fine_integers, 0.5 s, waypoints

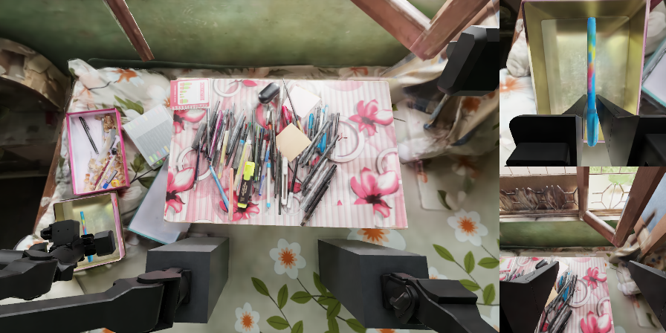R 353 -229 372, 76 1 -65, -1 -100 -2, 86. L 71 561 -68, 23 30 -93, 20 -95 -25, 9. Camera 147 60 634, 21 3 -98, 1 -100 -3
35269,-22887,37219,-28394,201,-13089,8600,7108,56093,-6762,-28252,-2414,-3807,858

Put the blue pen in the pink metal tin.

35272,-22893,37228,-28394,200,-13089,8600,8890,55709,-13394,-28223,-2634,-3644,0
